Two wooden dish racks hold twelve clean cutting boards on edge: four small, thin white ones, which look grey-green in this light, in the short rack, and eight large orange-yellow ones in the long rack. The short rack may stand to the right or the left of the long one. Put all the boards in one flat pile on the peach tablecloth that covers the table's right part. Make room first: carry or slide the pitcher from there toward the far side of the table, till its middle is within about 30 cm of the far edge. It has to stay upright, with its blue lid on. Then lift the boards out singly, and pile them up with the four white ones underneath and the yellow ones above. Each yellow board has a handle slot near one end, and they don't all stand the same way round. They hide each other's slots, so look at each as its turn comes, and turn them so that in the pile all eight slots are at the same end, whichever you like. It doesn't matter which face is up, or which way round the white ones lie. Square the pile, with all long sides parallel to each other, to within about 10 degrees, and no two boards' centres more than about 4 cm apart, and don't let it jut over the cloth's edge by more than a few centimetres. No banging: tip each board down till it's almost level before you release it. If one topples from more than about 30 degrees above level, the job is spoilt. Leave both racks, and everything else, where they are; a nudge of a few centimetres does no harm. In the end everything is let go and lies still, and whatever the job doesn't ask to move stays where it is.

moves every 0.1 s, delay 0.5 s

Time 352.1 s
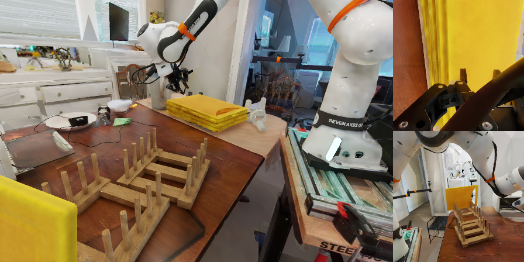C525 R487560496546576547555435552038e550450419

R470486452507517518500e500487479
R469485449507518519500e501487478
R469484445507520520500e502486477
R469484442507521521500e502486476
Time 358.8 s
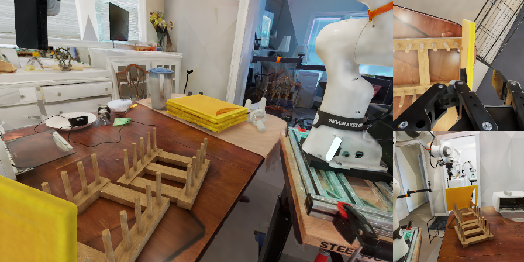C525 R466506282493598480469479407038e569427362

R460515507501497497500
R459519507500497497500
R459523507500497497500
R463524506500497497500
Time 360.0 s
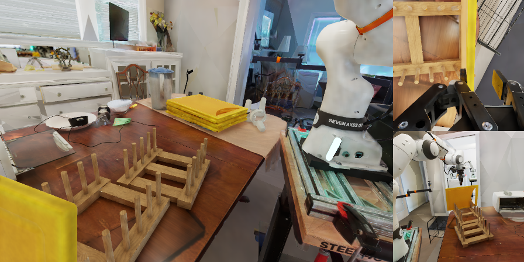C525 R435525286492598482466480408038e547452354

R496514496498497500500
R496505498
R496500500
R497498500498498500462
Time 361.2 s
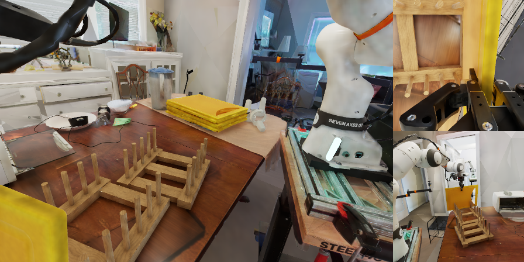C525 R433542283493598482468481407014e543462351

hold
hold
hold
R499496502
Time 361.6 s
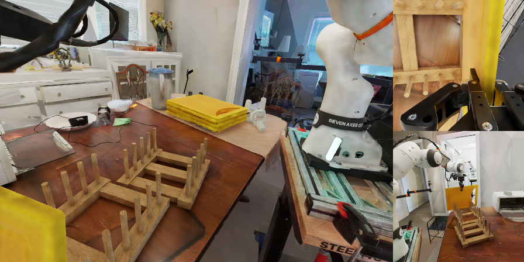C525 R433541283493598482469481407013e543462351

R500491503
R501470508
R503450511
R505428514
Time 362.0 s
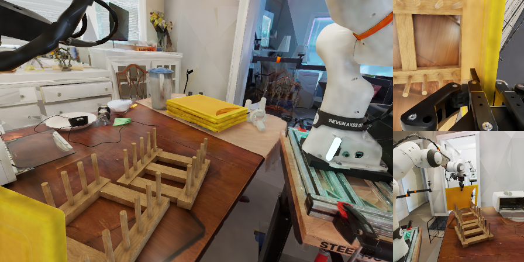C525 R433541282493598481469480407013e543462352

R508430511
R513417512
R517413511
R517428508
R518426508
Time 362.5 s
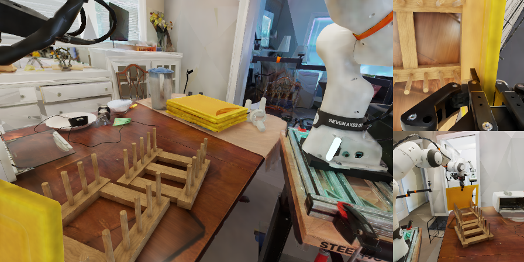C525 R431538285493598481469480407013e543461353

R517443506
R515456504
R514467502
R513473500
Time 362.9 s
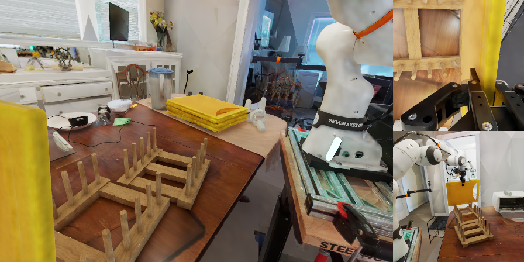C525 R431522288493598481469480407013e544458354

R513474500
R512474500
R512474499
R510477499
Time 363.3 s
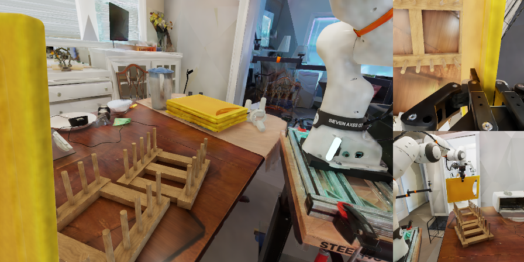C525 R432514290493598481469480407013e545455355

R508484498
R506494498
R503503499
R501507500
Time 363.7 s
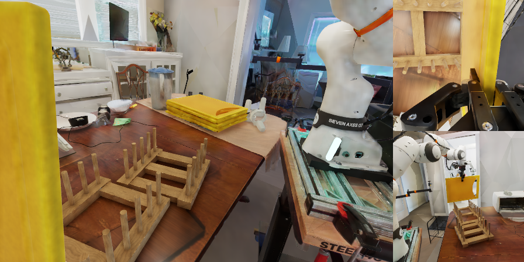C525 R433513290494598482469480407013e545454355

R498506500
R497502499
R495499499
R494498499
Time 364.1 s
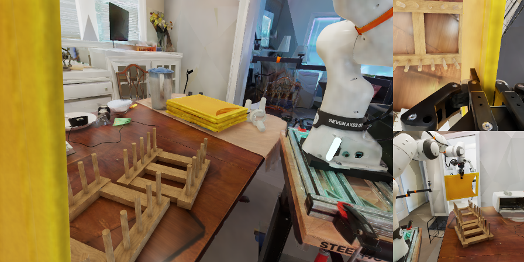C525 R436506290493598481470480407013e547451356

R494498499
R495498499
R496498500
R497499500
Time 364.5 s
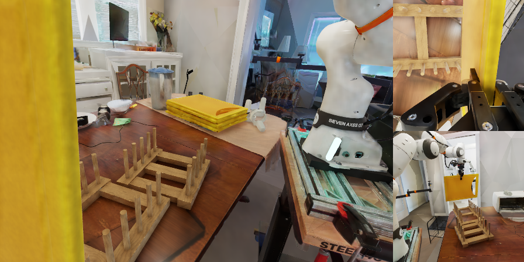C525 R437508290495598482469481407013e547451356

R498499500
hold
hold
hold
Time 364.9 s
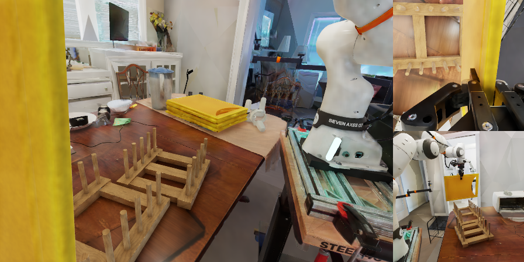C525 R436508289494598481469480407013e547451356

hold
hold
hold
R503501514498495500490
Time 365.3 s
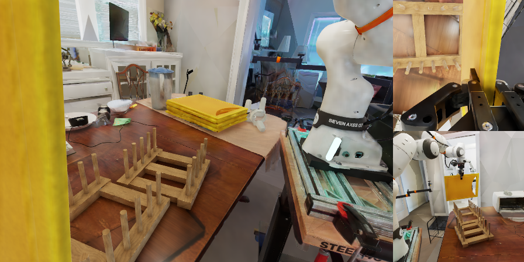C525 R435508290493598481469480407013e547450356

R507500528497490500490
R511499542495486501490
R515497542496486501490
R522496544496485500490
R528495542496483500490
R531497542495481500490
R529498533496484500490
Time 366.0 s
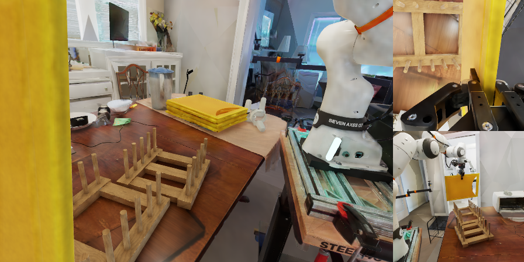C525 R434508294494597478474477406013e548448359

R528499535495484500490
R528499536495483501490
R529499540494481501490
R526499533495484501490
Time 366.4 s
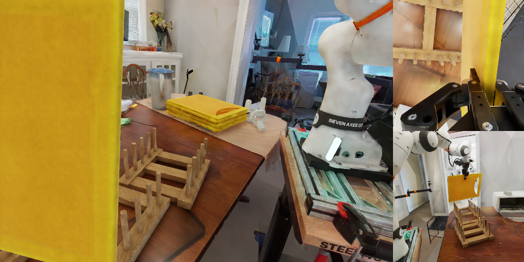C525 R435507308497596474486473405013e551441367

R527499535496484500490
R529499535495483499490
R531499538495481498490
R530498531495484497490
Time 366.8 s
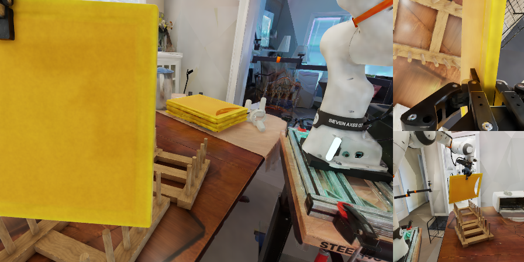C525 R439507318500595470498470405013e554436372

R530498533496483497490
R531498534495482497490
R533498537495481497490
R530497530495484497490
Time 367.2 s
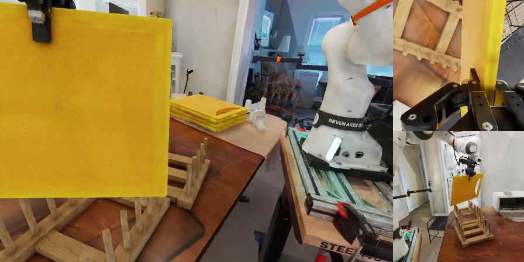C525 R442508332504594466514466407013e557433378

R530497532495484497490
R530497532494482496490
R532498536494481496490
R529497529495484496490
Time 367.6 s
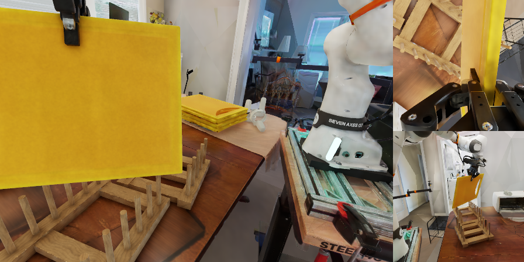C525 R445509344509593464527463411013e558432383

R527497531495484496490
R527498533495482495490
R528499538495480495490
R524499532496483495490
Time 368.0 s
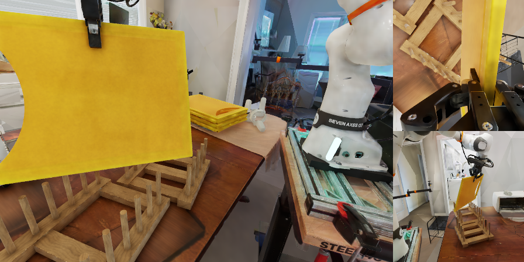C525 R450510356516592463539460417013e558431387

R521501536497483495490
R521502539498482494490
R523503543497480494490
R520503537498483494490
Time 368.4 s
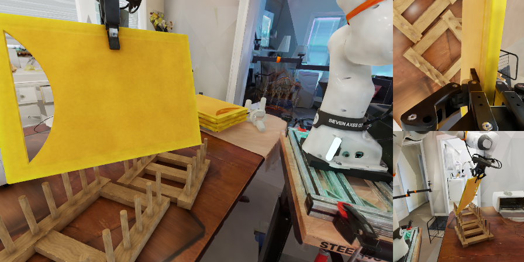C525 R454510365521590462548457424013e558431390

R520503539498483494490
R521503540498482493490
R523502544497480493490
R521501537497483493490
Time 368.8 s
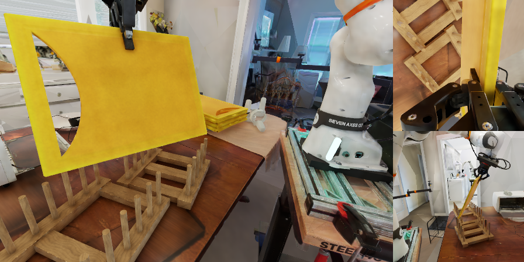C525 R459510377529588464559453434013e557433394

R521501539497483493490
R522501541498482492490
R525501545498480492490
R523501538498484492490
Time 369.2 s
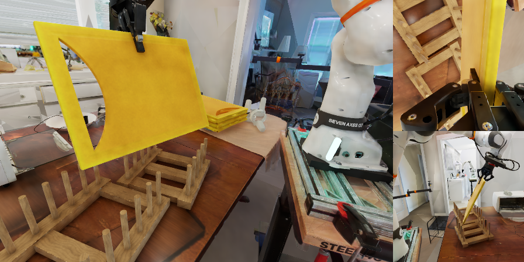C525 R461512388535588466566452442013e554436397

R523501539498484492490
R524500542498482491490
R526500546498480491490
R524499539499484491490
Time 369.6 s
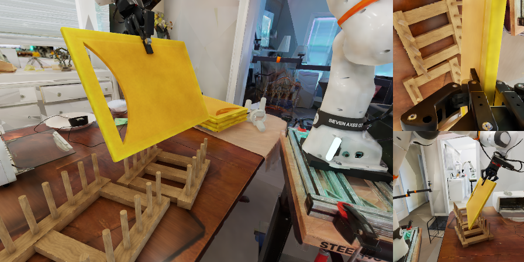C525 R465513401542586471573449455013e551440400

R524500540499484491490
R525499542498483490490
R527499546498481490490
R525498539499484490490
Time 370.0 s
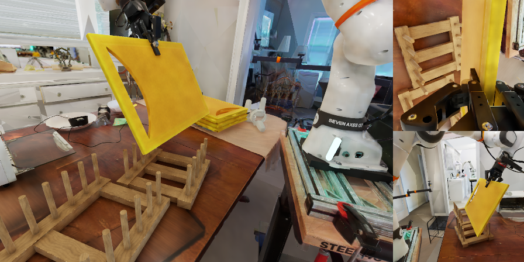C525 R469515413548585477578447467013e549443403

R526499540499484490490
R527498542499483490490
R529498546500481489490
R527496539500484489490
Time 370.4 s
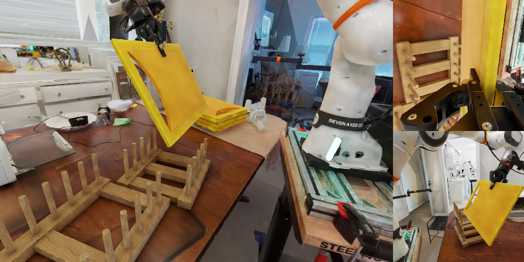C525 R472516424553583484580444478013e547447405

R528496540500484489490
R529496542500483489490
R530497547500481489490
R528496541501484489490
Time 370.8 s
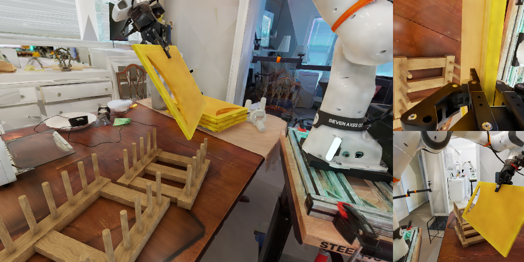C525 R475518436557582492581442490013e546449407

R527498542501484490490
R527500544502483490490
R528501549502480490490
R528500541502483490490
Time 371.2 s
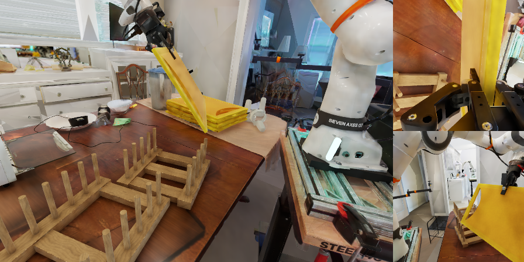C525 R478519447561579501579439502013e546450409

R530498542502483489490
R532496544502482489490
R533494548503480489490
R531492541503482490490
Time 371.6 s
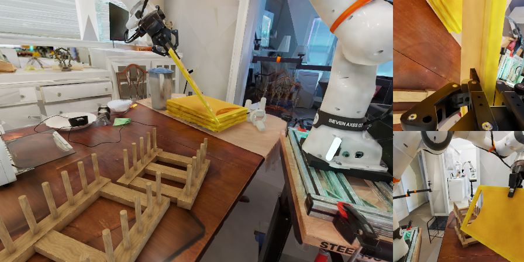C525 R481521459562577510577437512013e546451411

R532491541504482490490
R533491542504481489490
R534491546504479488490
R532490539504482489490
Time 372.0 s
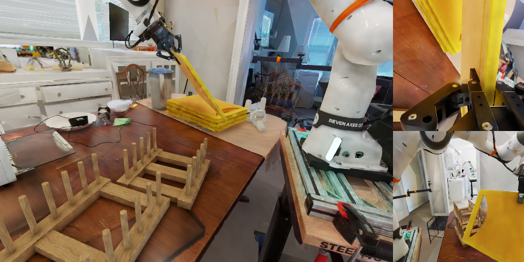C525 R484524471563575519572434522013e547450413

R533491540504482489490
R532492541505481489490
R533493546505479488490
R530492538505481488490
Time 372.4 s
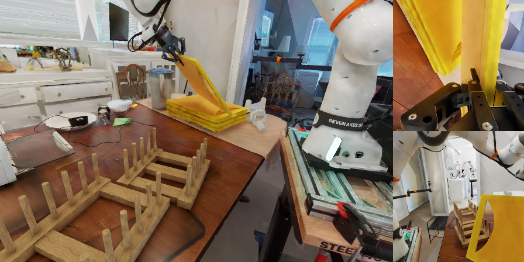C525 R488526484562573529567432530013e550447414

R531495538506482487490
R530498538507481487490
R529501541508480486490
R527499534506483487490
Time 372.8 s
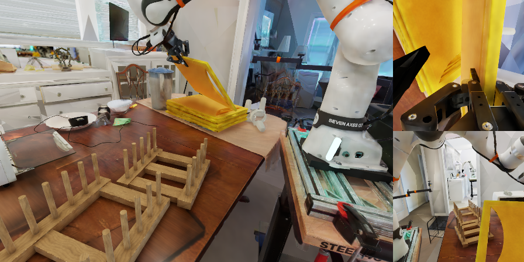C525 R491528494559571538561429536013e552445415

R525508524508487485490
R522516515510491483490
R519525511513493481490
R513520509512494484490
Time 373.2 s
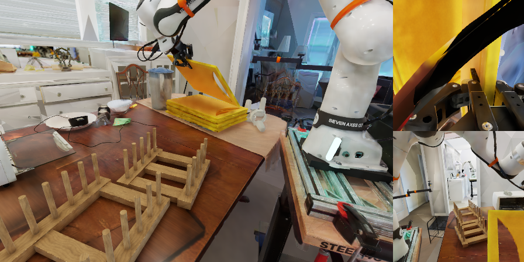C525 R496531506557566549553425540013e555444417

R509524508513495484490
R506522508514495485490
R504519509515495485490
R503511510514496486490
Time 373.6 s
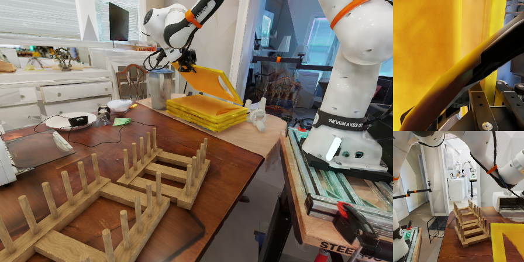C525 R501538512557560556544420541013e554445418

R503509508512497487490
R503508507510498488490
R504508506509498489490
R505508506508498490490
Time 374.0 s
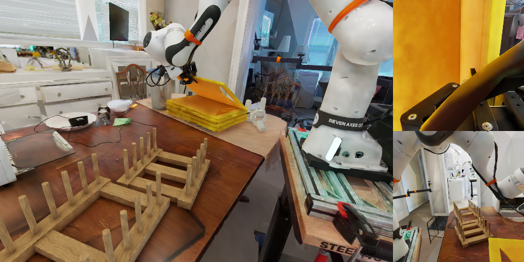C525 R503551512561550562535413535013e549452419

R506508505507498490490
R506506504506498491490
R506506504505498491490
R507507503505498492490
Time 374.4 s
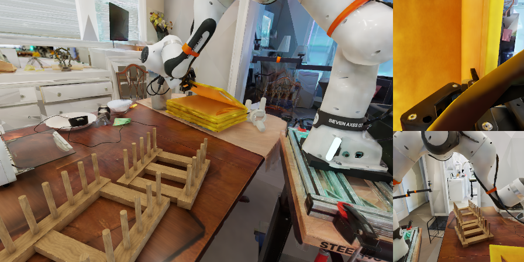C525 R503556513563543565531409529013e545459419

R507508503505498492490
R508507503504498492490
R508505503504498492490
R508502503504498492490
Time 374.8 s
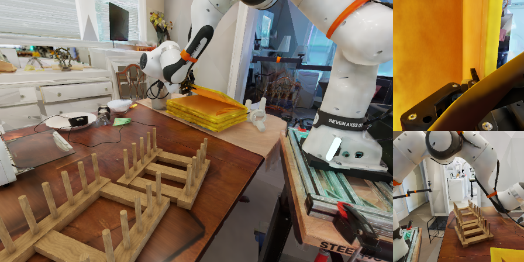C525 R502558513564540566529408527013e543462418

R508501502504498492490
R508501502503498492490
R508501502503498493490
R507500502503498493490
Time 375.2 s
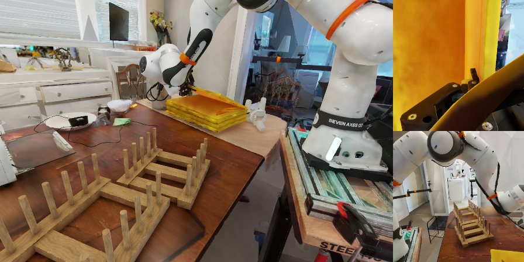C525 R502561514564539566528408526013e542464419

R506497501502498495490
R503495501502499496490
R502493500
R501493499
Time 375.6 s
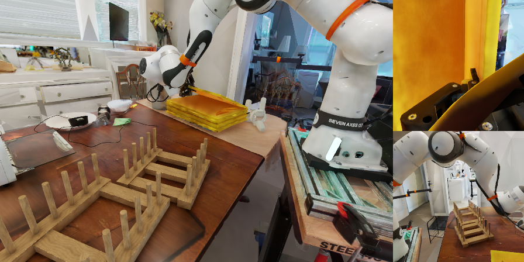C525 R502562514564537567526407525013e541465419

R500495499
R500495499
R500495499
R500496499
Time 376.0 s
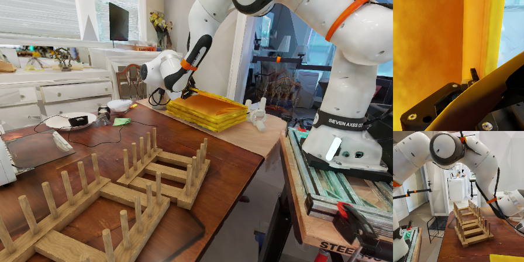C525 R504562514565533569522405524013e541467419

R500496499
R500496499
R501496500
R501496500
R501496500
R501496500
R501497500
R501498500
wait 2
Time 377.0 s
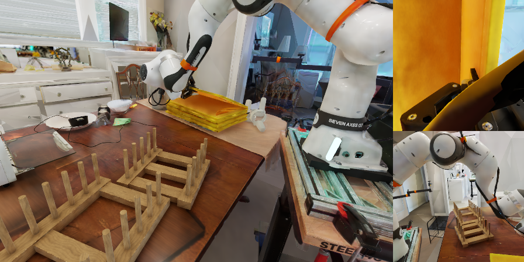C525 R503562514565532569522405523013e541467418

hold
hold
hold
hold
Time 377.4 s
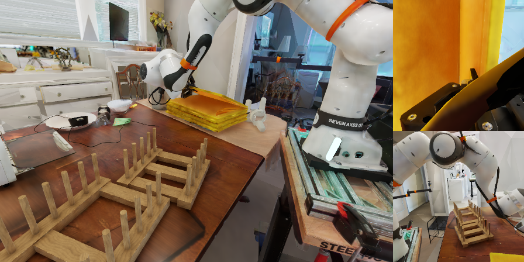C525 R503561514565532569522405523013e541466418

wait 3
R500501500500500501525
R500501500500500501525
R500501500500500501525
R498506499498499502516
R497510498498499502507
R497511498498499502500
R497511498498499502500
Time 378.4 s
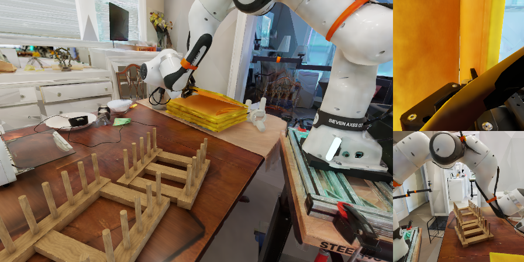C525 R504560514566531569521405523017e541466418

R497510499498499502500
R497508500
R498506500
R499505501
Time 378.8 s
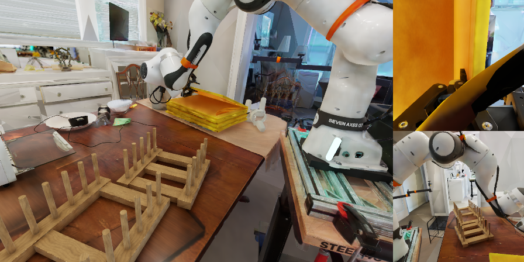C525 R505558515566530569520405522038e541465418

R500504502
R499519500495501505500
R498534499491501509500
R499534498492502508500
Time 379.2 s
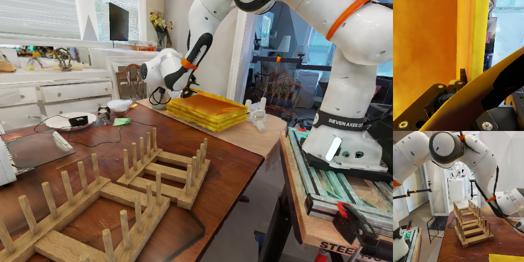C525 R504560514565531569520405523038e541465418

R500535496490502509500
R499536494489503510500
R494531488491503509500
R489523483493503506500
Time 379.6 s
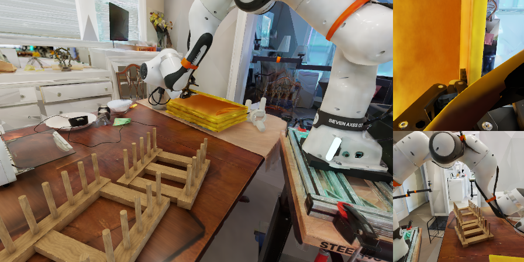C525 R502563514563536569523407527038e541466418

R485515478495502504500
R480511474496502504500
R476494472492502508500
R475478471488503511500
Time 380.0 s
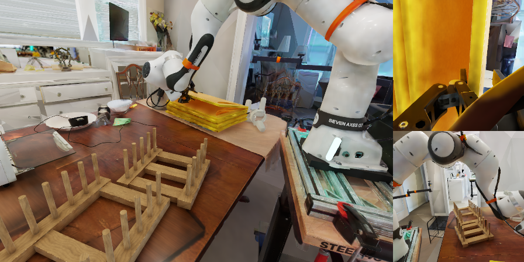C525 R501572513559548565531412536038e542466421

R477453474483502515540
R481433478480501517540
R488424479477501519540
R494426477475500520538
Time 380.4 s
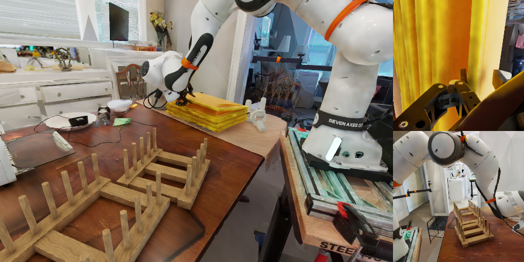C525 R497576507557553563535415540038e544464421

R495432474475500520528
R494437473476499519518
R496463477482499513508
R498487483488499508500
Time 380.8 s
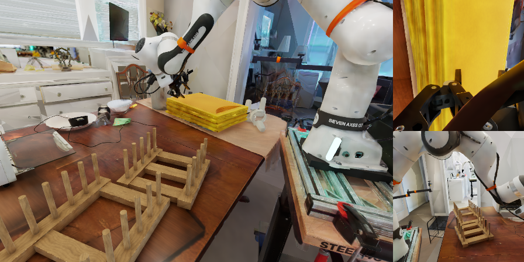C525 R489561503550567555546426548055e548455420

R499509487493499504500
R499520489494499502500
R498521491495499501500
R497517493495500501500
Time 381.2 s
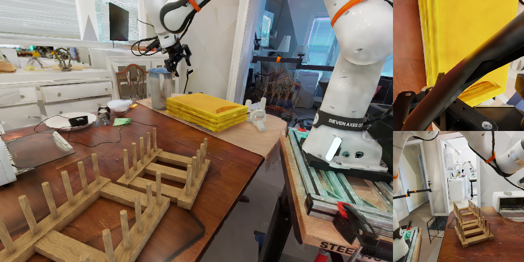C525 R486533498534587537560450562088e562438419

R496512496496500501500
R496507499
R497504501
R497501501
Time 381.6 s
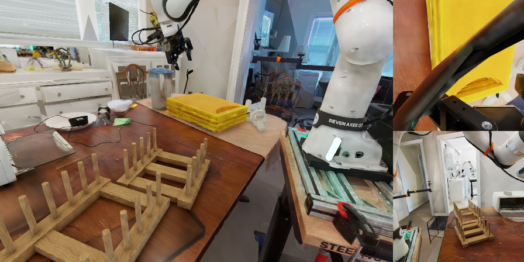C525 R486532496532588534561453564088e565434418

R497500501
R497499501
R498499501
hold
